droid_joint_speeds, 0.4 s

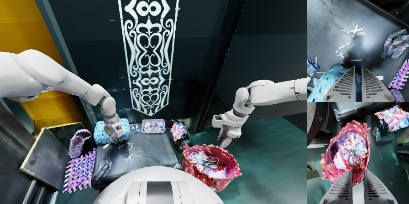R joints 56 -61 -140 -99 31 -32 45, 456 -371 341, 0 0 -100, 99 -13 0, 34. L joints -45 21 156 -63 -20 -21 -35, 523 254 261, 0 0 -100, -65 76 0, 14. Base. Camera 44 24 972, 78 0 -62, 0 -100 0

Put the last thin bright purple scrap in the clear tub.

[0.00, 0.00, 0.00, 0.00, 0.00, 0.00, 0.00, 0.70, 0.04, -0.01, -0.01, 0.06, 0.00, -0.03, 0.00, 0.87, 0.000, 0.000, 0.000]
